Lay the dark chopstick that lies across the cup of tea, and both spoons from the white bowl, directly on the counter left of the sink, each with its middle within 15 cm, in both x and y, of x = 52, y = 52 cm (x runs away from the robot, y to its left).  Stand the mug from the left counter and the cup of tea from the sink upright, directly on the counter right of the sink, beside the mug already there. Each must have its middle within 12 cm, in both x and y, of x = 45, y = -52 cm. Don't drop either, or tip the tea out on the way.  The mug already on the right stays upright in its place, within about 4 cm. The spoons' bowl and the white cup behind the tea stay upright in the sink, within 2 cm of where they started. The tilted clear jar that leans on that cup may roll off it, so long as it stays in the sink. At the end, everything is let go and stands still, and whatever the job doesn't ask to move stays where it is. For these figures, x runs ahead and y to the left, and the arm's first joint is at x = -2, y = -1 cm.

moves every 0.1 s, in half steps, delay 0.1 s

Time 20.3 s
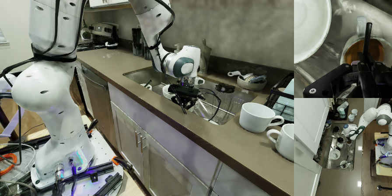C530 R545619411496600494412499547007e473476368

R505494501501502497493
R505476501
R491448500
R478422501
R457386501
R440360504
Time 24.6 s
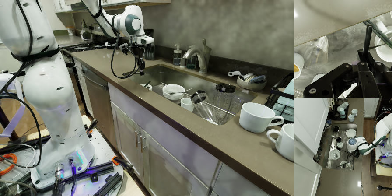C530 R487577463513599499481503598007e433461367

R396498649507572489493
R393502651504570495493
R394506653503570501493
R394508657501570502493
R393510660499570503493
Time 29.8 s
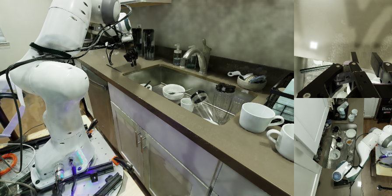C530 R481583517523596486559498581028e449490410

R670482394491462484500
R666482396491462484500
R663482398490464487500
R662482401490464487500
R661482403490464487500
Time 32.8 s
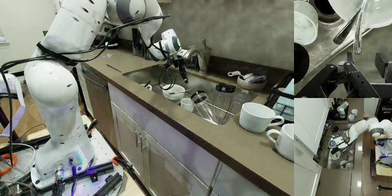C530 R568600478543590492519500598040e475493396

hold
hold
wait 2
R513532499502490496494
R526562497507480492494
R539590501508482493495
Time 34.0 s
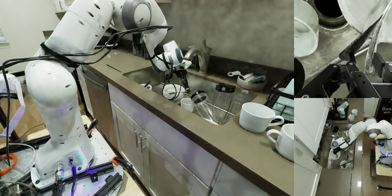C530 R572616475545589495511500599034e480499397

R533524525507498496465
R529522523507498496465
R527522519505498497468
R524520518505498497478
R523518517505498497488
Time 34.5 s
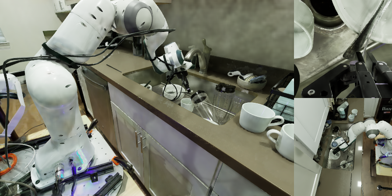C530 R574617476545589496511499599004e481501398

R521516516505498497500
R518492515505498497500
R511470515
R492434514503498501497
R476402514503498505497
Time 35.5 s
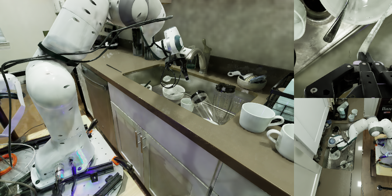C530 R567593484539592501511494599003e477493394

R456472484498498513497
R470494480498500508497
R477502481498500508497
R479498484497500506497
R480494489499500505497
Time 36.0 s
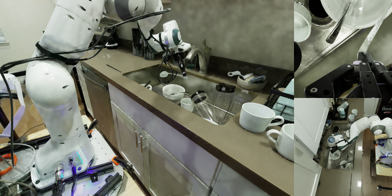C530 R564591483536593500510495599003e474489392

R482492489
R485490490
R492494493
R497496495
hold
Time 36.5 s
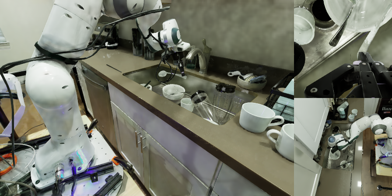C530 R561589482535594500510496599003e474487391

hold
R501504502
R502502503
R502502503
R503502505
R503502505
R503502505
R503502505
R471490514501504502497
R440480525501510502497
R392464536500518504497
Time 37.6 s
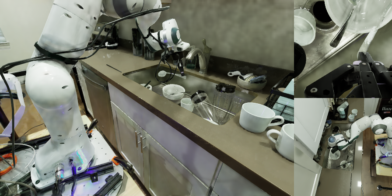C530 R559589483534594500511496599003e472486391

R356450543500526504497
R331442543500530504497
R325440540499532503497
R326448534499534503497
R330456533499534503497
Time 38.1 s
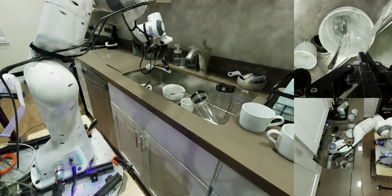C530 R529580495529596496525497597003e462481394

R333468533500534500497
R335474534499532498497
R334482537499532498497
R335486541501532497497
R337486545501532497497
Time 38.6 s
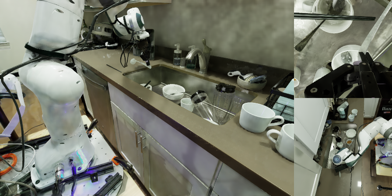C530 R495576503527596490541498591003e451479397

R340488550501534497497
R352496552501532497497
R363508555502530499497
R393532550502522499497
R417548545502516499497
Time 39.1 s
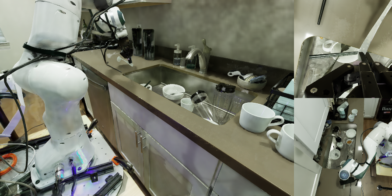C530 R464575511526596487553497585003e444480403

R456552532500512500497
R486548524500510500497
R504536519501508497497
R510526517502508496497
R512518516504506495497
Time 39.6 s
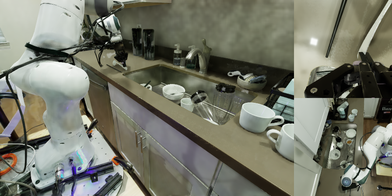C530 R457582513524596485556499583003e442484407

R511520515502506496497
R511520515502506496515
R511520515502506496515
R511520515502506496514
R512516516504506495505
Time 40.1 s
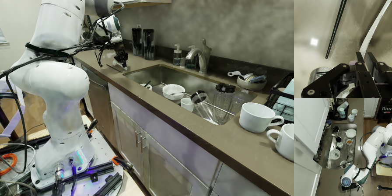C530 R457583513524596484556500583018e442484408

R512512516504506495500
R510508517504504495500
R506506515
R503502510
R499500505
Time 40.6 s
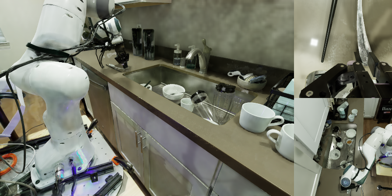C530 R459585515525596485558498581018e443486409

hold
hold
hold
hold
hold
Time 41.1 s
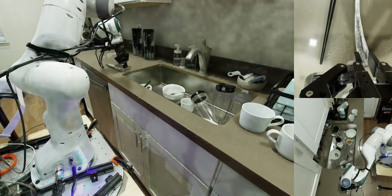C530 R459585515526596485558497581018e442486409

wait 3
R502468496500498500522
R504436495500498500522
R545434479499500498520
R585442459496500498511
R625470436493500495500
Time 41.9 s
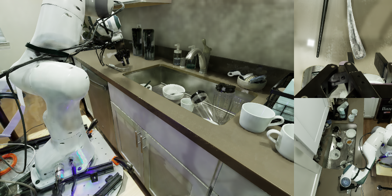C530 R463578516527595488559493581041e443484407

R649494422491500496500
R657510415490500494500
R656516418493500495500
R651516421494498494500
R647512423494498494500
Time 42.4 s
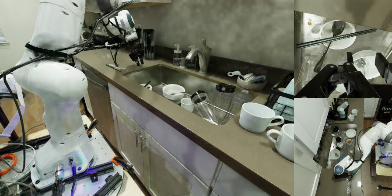C530 R494579504531593483562494579041e450482402

R645510424494496494500
R645510427494496494500
R644516429495496496500
R644522429495498496500
R642536435495496496500
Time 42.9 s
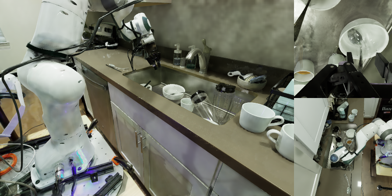C530 R525581491536591480563492578041e457483399

R641552440
R637572445497496499500
R637584450497496499500
R626594458
R614600465497496499500
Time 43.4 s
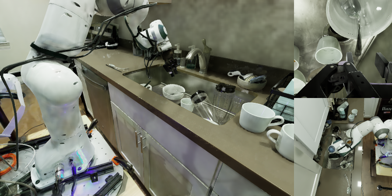C530 R551592479539590478563491577041e466488398

R586594477
R564586487
R536556498
R519530505
R509510508
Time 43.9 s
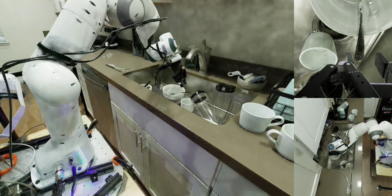C530 R563606474539589478563492577041e473496400

R507502508
R505500504
R504504502
R500506500
R499506498
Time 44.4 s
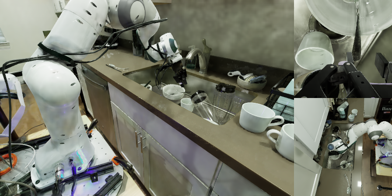C530 R564606475540589478561492578041e474497401

R499504498
hold
hold
hold
hold
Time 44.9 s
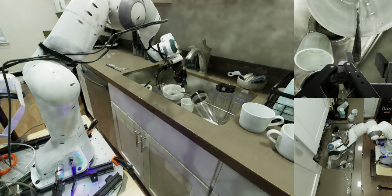C530 R564606475539590479561492579041e475498401

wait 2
R507522492
R516544484
R525564479500498500500
R535576480
R534566487
R531554494
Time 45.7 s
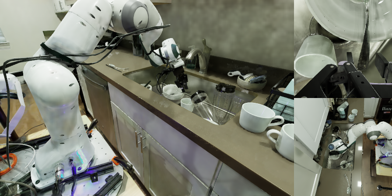C530 R566616471538590477562494579041e477501401

R526536501
R520522507
R518512508502496496460
R516508507502496496460
R515506505502496496461
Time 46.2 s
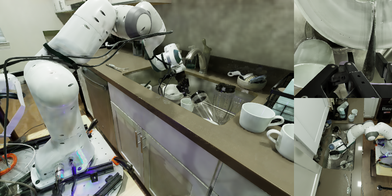C530 R568621470537590477561494579028e480505402

R512506505502498496471
R512504505502498496481
R509504504502498496481
R506480503502498496481
R502454503
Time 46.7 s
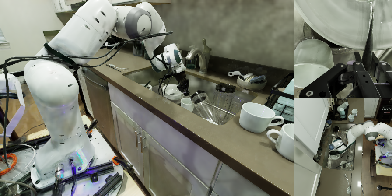C530 R569621470538590478561494579018e479504401

R487418505504498500490
R469386506506498503490
R437360511510500510490
R406348510511500519490
R401364504510500522490
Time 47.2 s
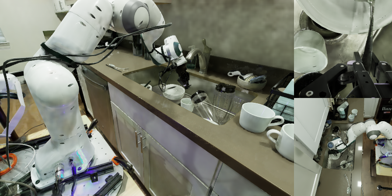C530 R567604476537591484560490579018e476498399

R407386495509500520490
R431430484505502513490
R452468477501502511490
R467492475499502507490
R475502477499502507490
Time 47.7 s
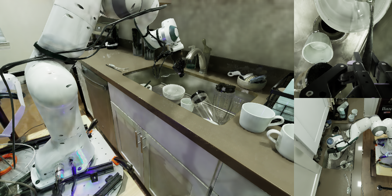C530 R558590478532594488560490579018e471488394

R477500481499502505490
R478496485
R481492488
R486490492
R492492493
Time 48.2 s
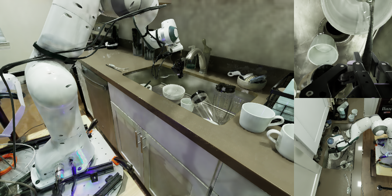C530 R556590476529595487561492579018e471486393

R497496495
hold
R503504501
R504504502
R502502503
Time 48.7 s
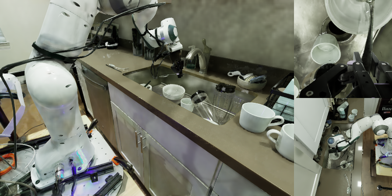C530 R555589475529595487561492579018e470485392

R502502503
R502502503
R502502503
R502502503
R502502503
R477496520501502502490
R450490538505504504490
R411478562506508506490
R384466580508512507490
R366456588508516507490
R358452590508518507490
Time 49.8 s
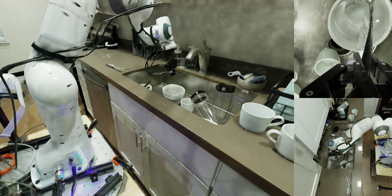C530 R539587486524597490563493577018e466484394

R360454589508518507490
R363456587508518507490
R368464587507518505490
R368468587507520505490
R367476590506520503490
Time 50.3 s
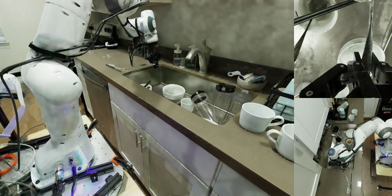C530 R510580504517598493569493572018e459483399

R367482594504522500490
R367492599502522499490
R368500603502522499490
R368506607502522499490
R372508610501522497490
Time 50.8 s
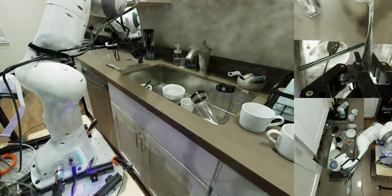C530 R482576519515599493575493566018e451488407

R385516605501520497490
R398522600502518496490
R424538585501516495490
R445550573501512495490
R477550552501510495490
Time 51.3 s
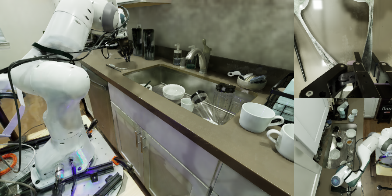C530 R459579533513599491579495561018e444499419

R500548537503508494490
R514534524502508492490
R517524518504508491490e483522514
R514514517504508491490e481514511
R507510517505506493490
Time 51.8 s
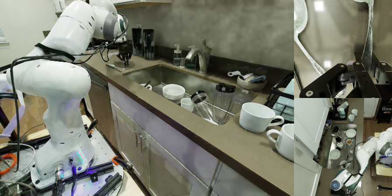C530 R458586536513599490580495559018e442506423

R502508520506504494515
R502506520506504494515
R503506521507504496515
R505506520507504496508
R504506519507504496500
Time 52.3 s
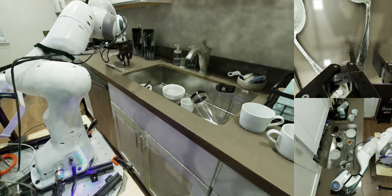C530 R458586536514598490580494559033e441506423

R503508517505504497500
R500506512
R499504507
R500504504
R501504502
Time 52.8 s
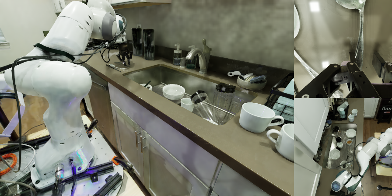C530 R458587538516598492581492558033e440507424

R500504500
R499504498
R499504498
R499504498
R499504498
R499504498
R499504498
R499504498
R498474497
R497446495
R477436464501496506500
R457430432503492510500
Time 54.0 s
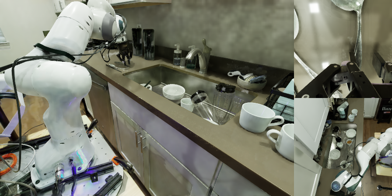C530 R458585539515599493582492557033e440504422

R437440398503488514493
R427450369505484518493
R426464349505482518491
R427478335505480518500
R442514346500484512500
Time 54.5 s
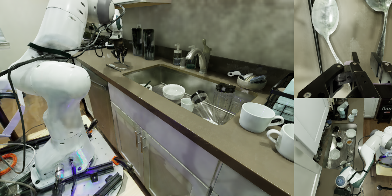C530 R445578528502600501579498561022e441488411

R461544370499486505500
R479546411500490500500
R490536441502490499500
R495516464502492499500
R498510469499492498500
